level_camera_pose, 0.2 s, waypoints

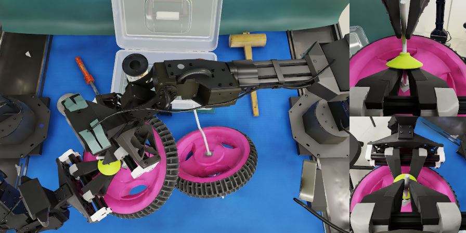R -133 496 106, -56 73 -39, -58 -1 82, 3. L -126 553 109, 81 -12 57, 57 -2 -82, 2. Camera 805, -1 93 35, 100 1 0
R467624276444573461442499582003 L469638277581488557557498418002

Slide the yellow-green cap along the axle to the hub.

R467624277443572461442499582000 L469639278581488558558500419000
